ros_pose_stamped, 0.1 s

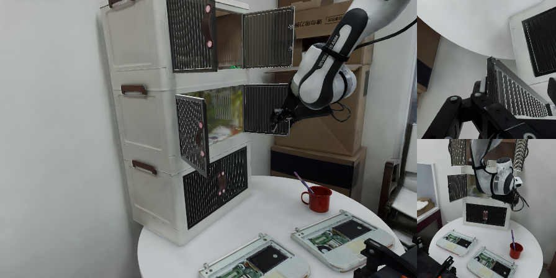R 684 -239 347, 56 -11 -82, 21 98 2, 70. Camera 18 501 580, 82 -50 -26, -53 -84 -6
pose: {position: {x: 0.6838, y: -0.2388, z: 0.3472}, orientation: {x: 0.103, y: 0.948, z: -0.024, w: 0.299}}
gripper: {position: 0.0700}

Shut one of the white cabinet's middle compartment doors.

pose: {position: {x: 0.6656, y: -0.1883, z: 0.3441}, orientation: {x: 0.059, y: 0.952, z: -0.020, w: 0.300}}
gripper: {position: 0.0698}
